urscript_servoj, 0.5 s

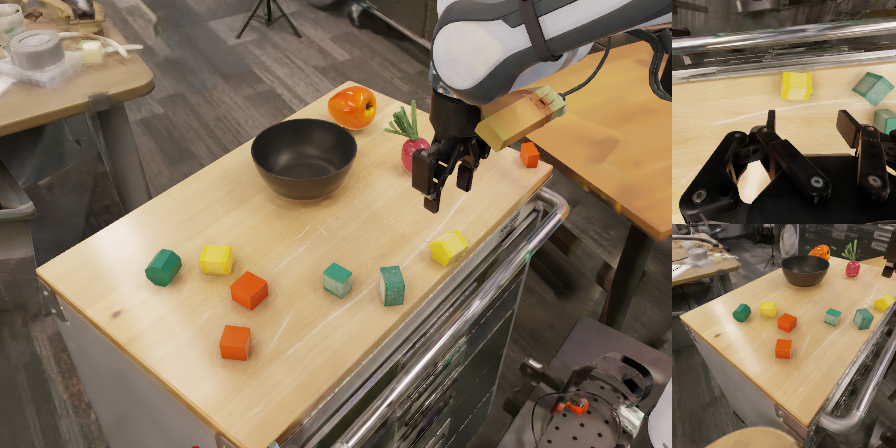R joints -3 -19 -13 -148 -3 129 -7, 394 -105 106, -1 3 -100, 11 99 3, 67. Camera 56 544 686, 48 -58 -66, -77 -64 0
servoj([-0.0559, -0.3394, -0.2197, -2.5902, -0.0542, 2.2472, -0.1194])
rq_move(62)

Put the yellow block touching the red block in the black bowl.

servoj([-0.0739, -0.3520, -0.2034, -2.6638, -0.0874, 2.3183, -0.0472])
rq_move(61)
